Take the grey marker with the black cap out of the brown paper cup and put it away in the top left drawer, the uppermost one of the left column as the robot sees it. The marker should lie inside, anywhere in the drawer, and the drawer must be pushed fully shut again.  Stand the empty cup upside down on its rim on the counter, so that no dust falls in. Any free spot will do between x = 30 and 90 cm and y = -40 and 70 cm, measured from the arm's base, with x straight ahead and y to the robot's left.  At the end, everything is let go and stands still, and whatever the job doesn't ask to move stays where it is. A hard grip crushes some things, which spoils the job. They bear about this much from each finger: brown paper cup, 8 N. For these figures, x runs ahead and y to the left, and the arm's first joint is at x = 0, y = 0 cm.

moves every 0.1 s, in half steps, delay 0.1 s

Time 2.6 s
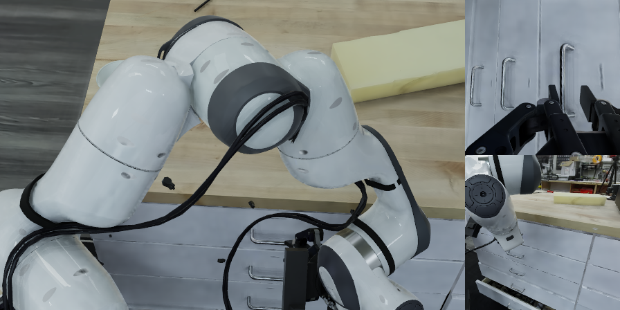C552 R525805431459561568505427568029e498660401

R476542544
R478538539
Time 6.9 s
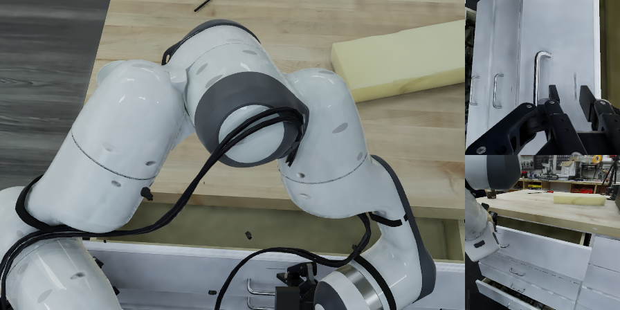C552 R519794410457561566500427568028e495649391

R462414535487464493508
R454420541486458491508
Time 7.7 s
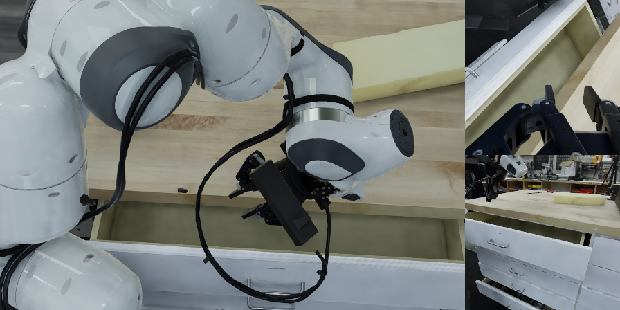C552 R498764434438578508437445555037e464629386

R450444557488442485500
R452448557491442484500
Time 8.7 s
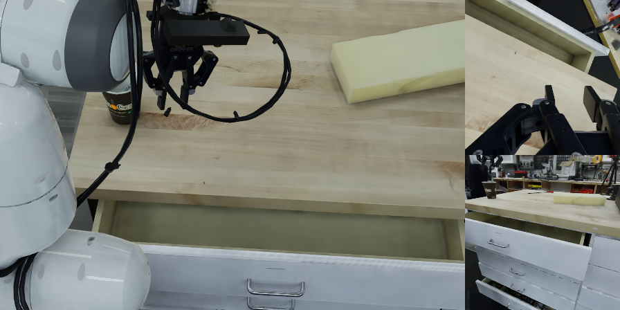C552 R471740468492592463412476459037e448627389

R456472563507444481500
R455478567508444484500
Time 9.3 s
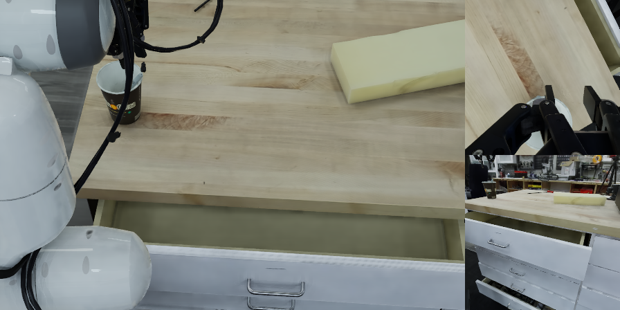C552 R455736488526594478449494414037e441628393

R476516543508470494500
R499506510503494499500
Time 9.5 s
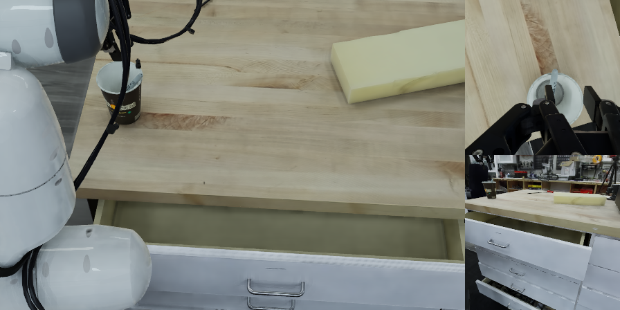C552 R448739496532594488466499406037e439629394

R513492498
R503496499
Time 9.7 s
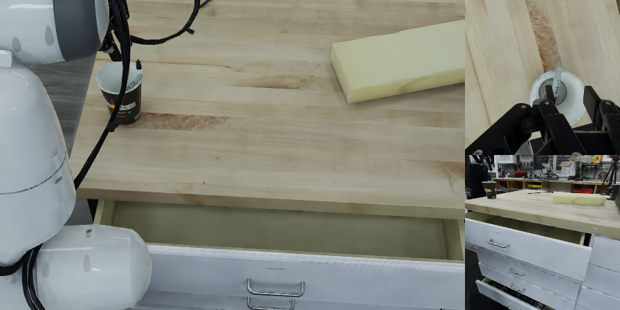C552 R450739496532594488466499406037e439629395

hold
hold
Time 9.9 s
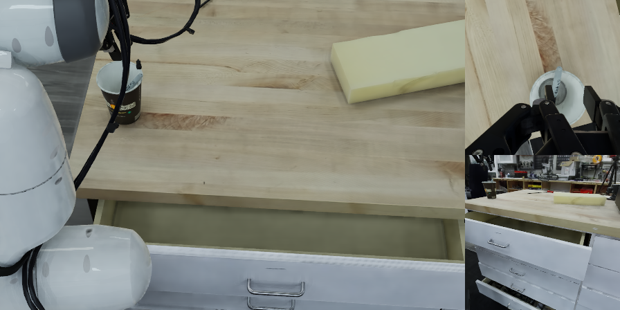C552 R450739495532594488466499406037e439629394

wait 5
R511522498
R520546497
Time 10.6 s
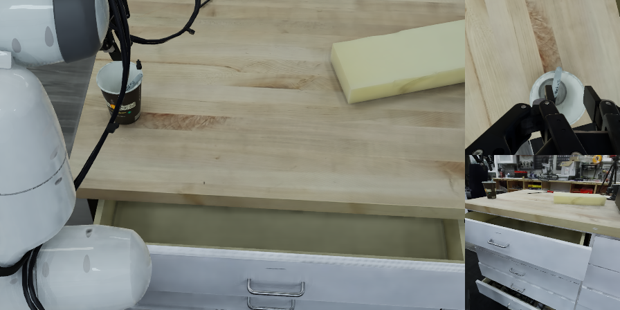C552 R450739495532594488466499406037e439629395

R522558497
R517552500
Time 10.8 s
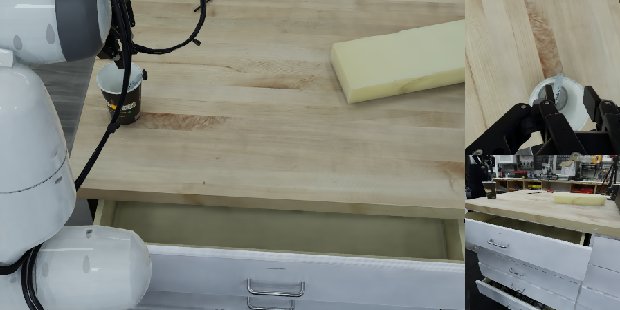C552 R453744495532594488466499406037e440629396

R513538498
R514536496
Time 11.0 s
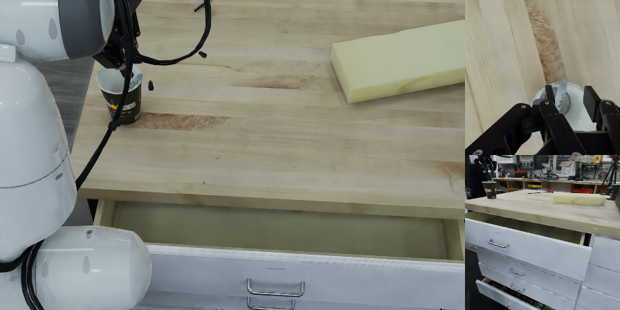C552 R454750494532594488466499406037e440630398

R511530498
R509524499
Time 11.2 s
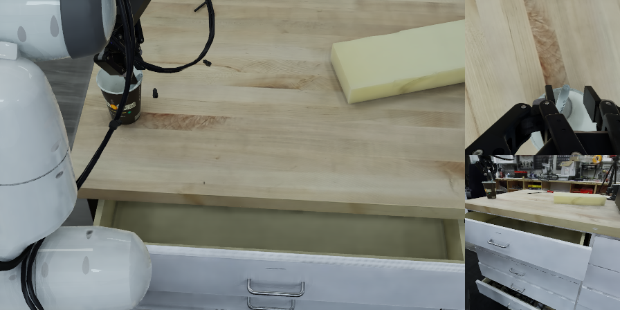C552 R456754494532594488466499406037e441631399

R504510501501500498464
R502502501501500498464
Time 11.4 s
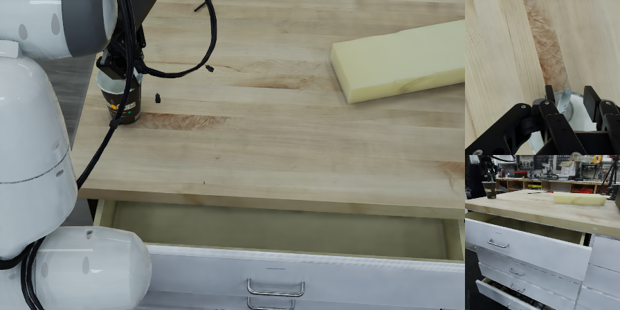C552 R456755494532594488466500406035e441631399

R499500502500502500468
R500500500500502500478
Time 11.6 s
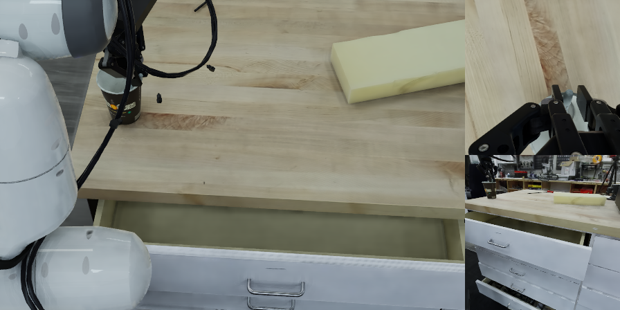C552 R456755494532594488466500406012e441631400

R500500500500500500489
R500500500500500500491
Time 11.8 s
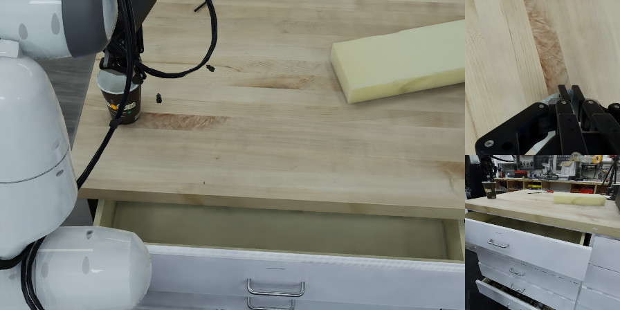C552 R456755494532594488466500406010e441631400

R500500500500500500491
R500462500500500500491
R500426500
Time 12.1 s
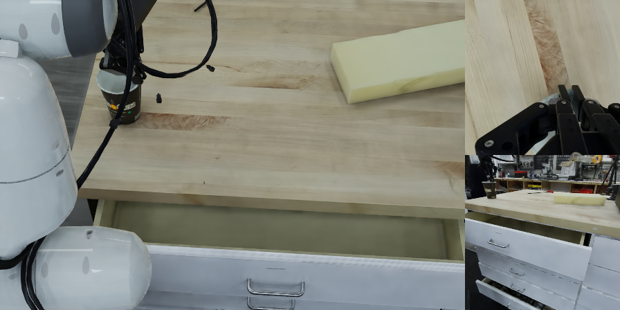C552 R456753494532594489466500406010e441630398

R499390496
R500390494499502502491
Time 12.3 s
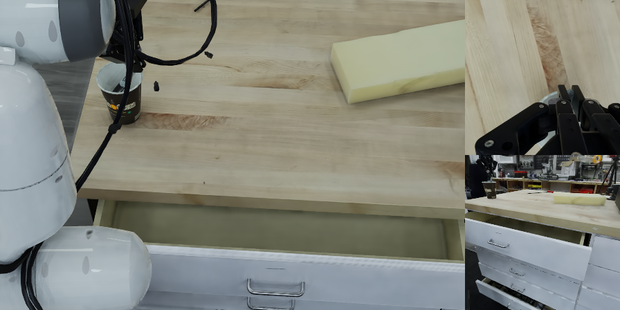C552 R457744494532594489466501406010e441629395

R514410477500512506491
R529426461500520511491
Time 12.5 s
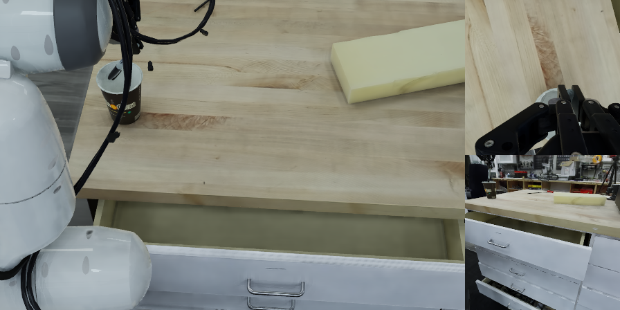C552 R457731492530594488462500407010e441626388

R551458435502534518491
R558482419505542523491
